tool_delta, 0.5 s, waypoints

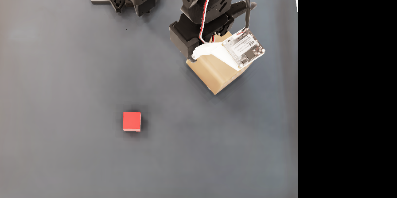R 86 452 188, 11 98 -17, -83 -1 -56, 106. Camera 551, 1 97 24, 100 -1 0

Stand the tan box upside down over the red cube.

R525491545499466498501
